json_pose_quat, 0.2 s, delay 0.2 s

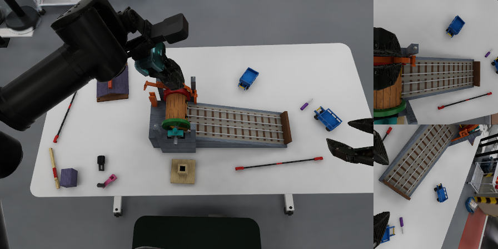R 396 -367 223, 61 42 -67, 58 -82 0, 75. L 537 41 235, 1 -47 -88, -100 0 -1, 10. Camera 146 -4 860, 39 4 -92, 2 -100 -4
{"right": {"position": [0.396, -0.367, 0.223], "rotation": [0.121, -0.872, -0.277, -0.386], "gripper": 0.075}, "left": {"position": [0.537, 0.041, 0.235], "rotation": [0.169, 0.686, -0.685, 0.175], "gripper": 0.010}}

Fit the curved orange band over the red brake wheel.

{"right": {"position": [0.396, -0.368, 0.223], "gripper": 0.076}, "left": {"position": [0.536, 0.051, 0.230], "rotation": [0.221, 0.674, -0.668, 0.225], "gripper": 0.000}}
